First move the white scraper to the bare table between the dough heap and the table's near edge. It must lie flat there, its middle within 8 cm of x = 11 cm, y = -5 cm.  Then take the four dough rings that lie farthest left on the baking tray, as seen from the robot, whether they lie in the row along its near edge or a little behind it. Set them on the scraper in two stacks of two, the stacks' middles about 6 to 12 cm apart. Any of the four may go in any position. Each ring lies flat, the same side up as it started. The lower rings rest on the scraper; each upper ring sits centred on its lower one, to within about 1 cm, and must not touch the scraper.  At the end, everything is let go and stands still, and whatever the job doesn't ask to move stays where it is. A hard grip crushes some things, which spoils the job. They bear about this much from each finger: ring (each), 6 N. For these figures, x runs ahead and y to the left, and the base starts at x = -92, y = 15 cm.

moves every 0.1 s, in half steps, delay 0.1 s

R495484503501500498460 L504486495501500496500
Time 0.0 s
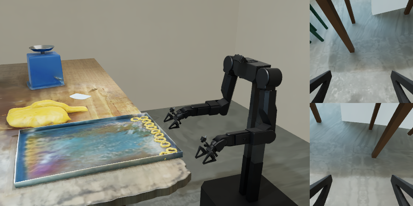C520 R523736777418553480467484593100e632711822 L569737650425556465469517594099e681711681

R491470503499500497460 L507472492503502491500
R476426509497498501460 L506432481506502487500
R463394517496498501460 L509402461507502485500
R449362521497500503460 L508370446504502487500
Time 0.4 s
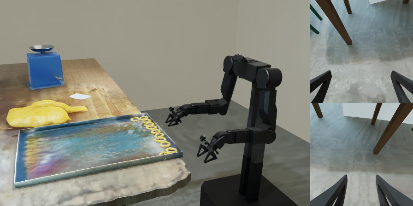C520 R523729778423560478464487592031e628710823 L572731650433569472474513596099e679709677

R447354520497500503469 L511366447506504481500
R451354515495498503490 L510366451506504481500
R456360519496498501500 L510368451504502480500
R456362519495498503500 L516374453507504479500
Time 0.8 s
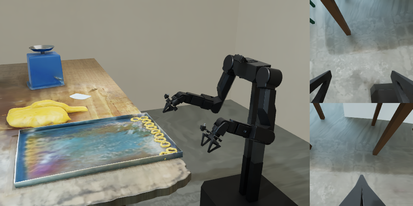C520 R515705782426563476462490592000e615705826 L576708643448584481479509597099e674697658

R455362521497498501500 L518376451507504479500e515296267
R457364522498498499500 L539384433494506466500e531234262
R457362522496500501500 L555392430496508463500
R460366520496500501500 L554402438501508466500
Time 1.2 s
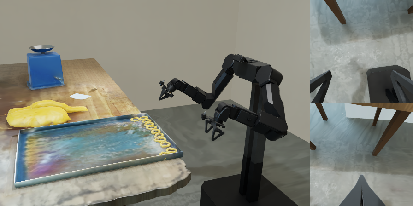C520 R508681786430566475460493591000e599695828 L582683633464593492483502599099e674662627

R460370520496498499500e414422524 L556418451509504467500e522300446
R458374520497498497500e415408533 L568428430499502478500
R455382527504500495500 L580426407491502497500
R464406513500498494500 L572454435499502502500
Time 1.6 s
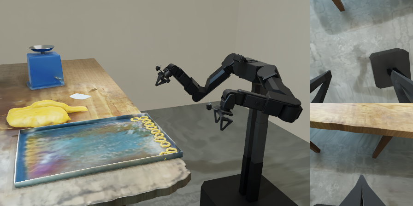C520 R502655789432567471458497591000e584679833 L593668626476597499493500600099e682630617

R470424515502498494500e456390568 L562460447499500502500e572444505
R475440517503500492500e468398559 L559470456500502500500e565448507
R480458516506502496500 L544478458
R480454510 L547482461500498500500
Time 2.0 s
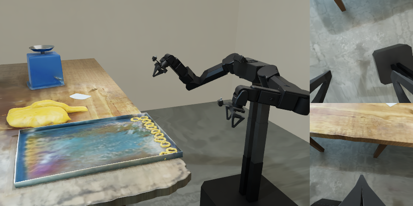C520 R497641792434569471457496590000e576660843 L604661617475597498495501600099e696621618

R479454506497498495500e480430521 L553478461501504503500
R477440513498500493500e480412527 L571474446499498502500
R480450527503506499500 L553484454500494500500
R485470512 L549488461500498500500
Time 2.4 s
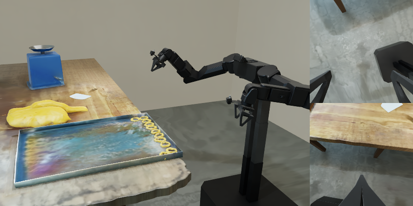C520 R494630794435569469456498590000e573649847 L614656611472596499499501600099e705616620

R489490503500500494500e497460514 L556488464501504503500
R489488503500500494500e496448518 L571486450
R488474517 L560490452501492498500
R494484513 L544494464501496498500
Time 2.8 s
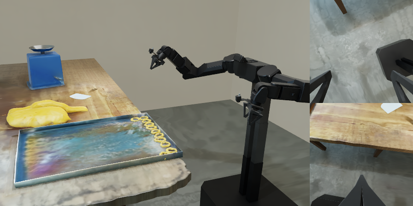C520 R493628794437571470455498589000e572642849 L623652606469595499503502600099e713611624

R495500503 L540498473503500499500
R496502501e506464521 L541498473503498499500
R496502501e508456526 L544498468
R497496516506504500500 L535500476503496499500
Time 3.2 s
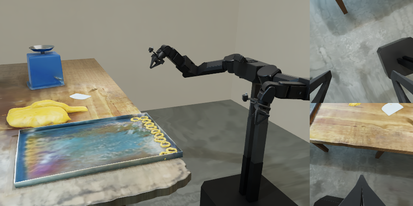C520 R493629793438572469454498589000e572638851 L628651603468595500506502600099e717608626

R497494503 L527504484
Re507466517 L525504481
Re509458522 L525502483
R501500509 L527502484501498496500
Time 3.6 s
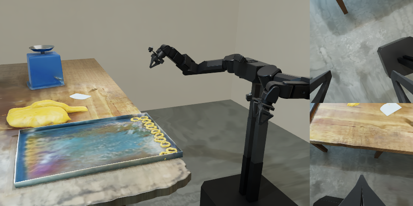C520 R493628793438572470455498589000e573634853 L631650601467595501507501600099e719607627

L527502484
R502502494 L525502483e507474511
R502502494e508466515 L522504486e505472510
Re509466516 L518498485
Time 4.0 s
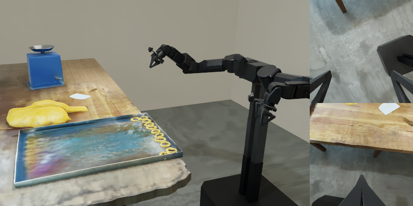C520 R493629792438572468455501589000e574631855 L634652600470595502508500600099e720605628

R501496511 L508492490
L507496492
R502502494 L509498492
R502504494 L509498492
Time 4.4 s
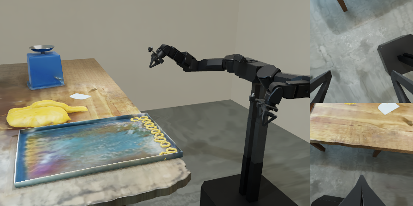C520 R492628794437572470456499590000e574629856 L634651599469595502508500600099e720604628

R501502496 L509500492
L506498496
hold
R502496501
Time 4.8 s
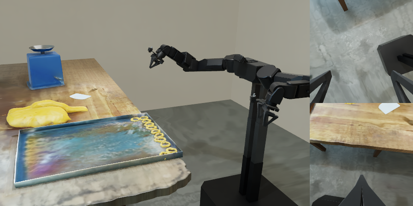C520 R492629794438572470456499590000e575628856 L635651599469595502506500600099e720603628

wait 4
B505499500
B510498500
B515497500
B519496500
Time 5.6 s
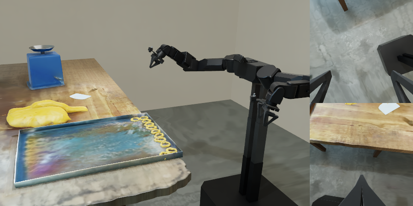C520 R492628794438572469455499590000e574628856 L635651598469595502506500600099e720603628

B522495500
B523495500
B523495500
B523495500
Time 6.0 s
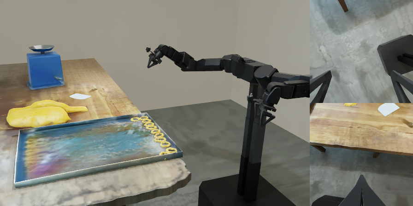C520 R487628793438572469455499590000e569628856 L630651598469595502506500600099e715603628

B523495500
B523495500
B523495500
B523495500
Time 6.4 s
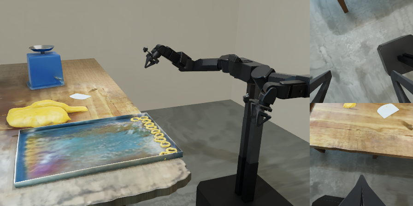C520 R482628793438572469455499590000e564628855 L625651597469595502506500600099e710603627

B523495500
B523495500
B523495500
B523495500
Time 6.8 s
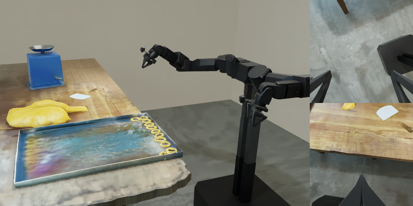C520 R477628792438572469455499590000e559628855 L620651597469595502506500600099e705603627

B523494500
B523494500
B523494500
B523495500
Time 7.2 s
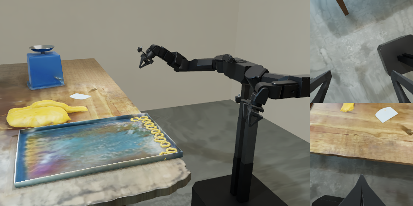C520 R472628792438572469455499590000e554628854 L615651597469595502506500600099e700603627

B523495500
B523495500
B523495500
B523495500
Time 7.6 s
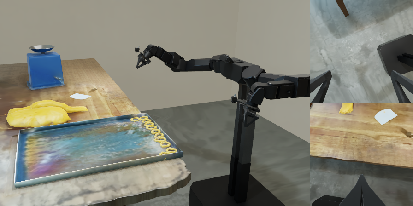C520 R468628791438572469455499590000e550628854 L610651596469595502506500600099e696603626

B523495500
B523495500
B523495500
B523495500
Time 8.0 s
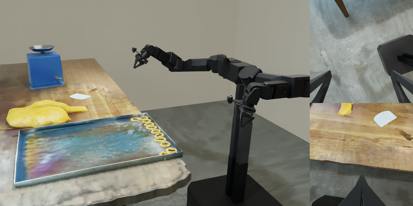C520 R463628791438572469455499590000e545628853 L605651596469595502506500600099e691603626

B523495500
B523495500
B523495500
B523495500
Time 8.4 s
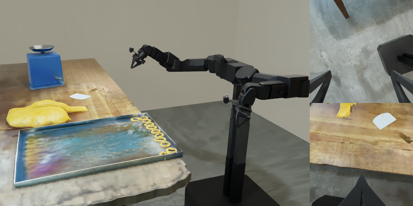C520 R458628790438572469455499590000e540628853 L600651595469595502506500600099e686603625

B523495500
B523495500
B523495500
B523495500
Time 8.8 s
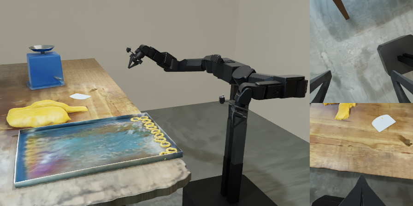C520 R453628790438572469455499590000e535628852 L595651595469595502506500600099e681603625

B523495500
B523495500
B522495500
B522495500
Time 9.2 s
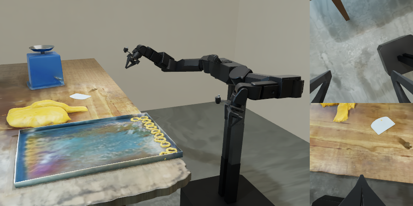C520 R448628789438572469455499590000e530628852 L590651594469595502506500600099e676603624

B522495500
B523495500
B523495500
B523494500
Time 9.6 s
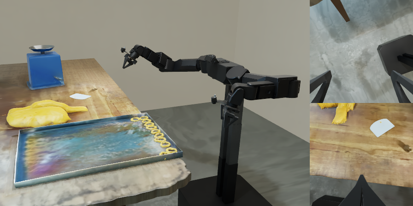C520 R443628789438572469455499590000e525628851 L585651594469595502506500600099e671603624

B523494500
B523494500
B523495500
B523495500
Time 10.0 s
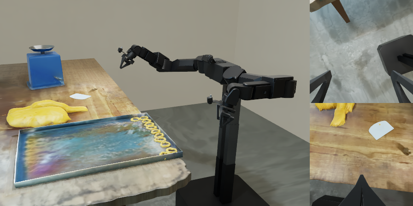C520 R438628789438572469455499590000e520628851 L580651593469595502506500600099e666603623

B523495500
B523495500
B523495500
B523495500
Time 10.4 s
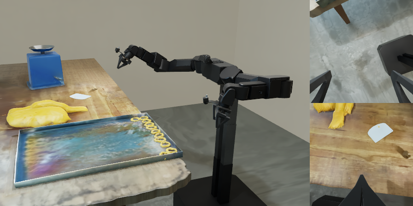C520 R433628788438572469455499590000e515628851 L575651593469595502506500600099e661603623

B523495500
B523495500
B523495500
B523495500
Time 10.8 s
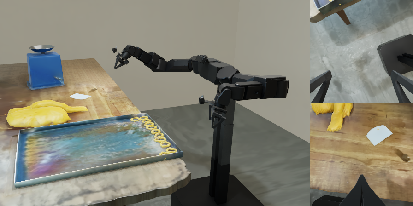C520 R428628787438572469455499590000e510628850 L570651592469595502506500600099e656603622

B523495500
B523495500
B523495500
B523495500
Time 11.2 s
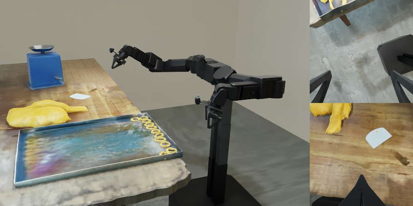C520 R423628787438572469455499590000e505628850 L565651592469595502506500600099e651603622

B523495500
B523495500
B523495500
B523495500
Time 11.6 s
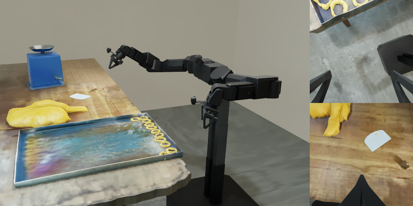C520 R418628786438572469455499590000e500628849 L561651591469595502506500600099e646603621

B523495500
B523495500
B523495500
B523495500
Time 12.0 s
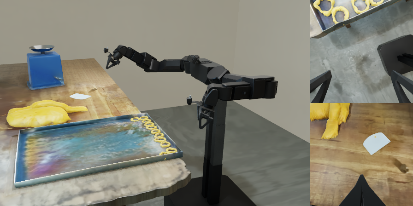C520 R413628786438572469455499590000e495628849 L556651591469595502506500600099e641603621

B523494500
B523494500
B523494500
B523495500
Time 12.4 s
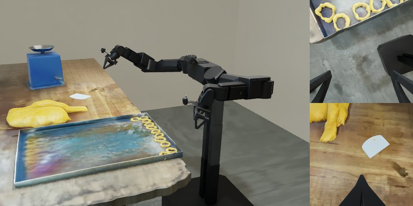C520 R408628786438572469455499590000e490628848 L551651590469595502506500600099e636603621

B523495500
B523495500
B523495500
B523495500
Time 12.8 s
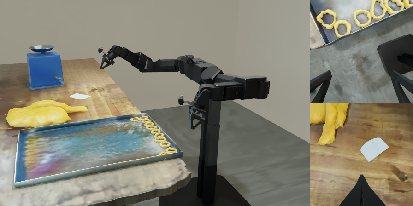C520 R403628785438572469455499590000e485628848 L546651590469595502506500600099e631603620

B523495500
B523495500
B523495500
B523495500
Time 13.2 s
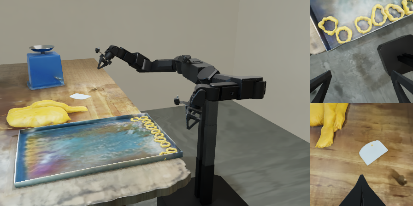C520 R398628785438572469455499590000e480628847 L541651589469595502506500600099e626603620

B523495500
B523495500
B522495500
B522495500
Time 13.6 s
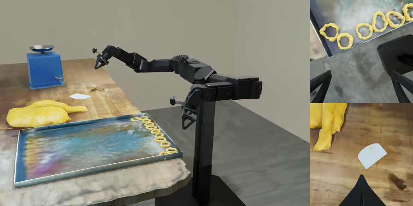C520 R393628784438572469455499590000e475628847 L536651589469595502506500600099e621603619

B522495500
B523495500
B523495500
B523495500
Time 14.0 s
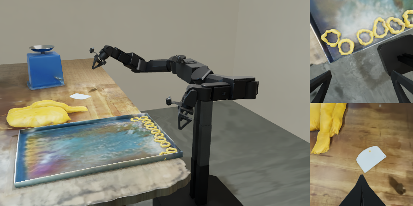C520 R388628784438572469455499590000e470628846 L531651589469595502506500600099e616603619

B523495500
B523495500
B523495500
B523495500
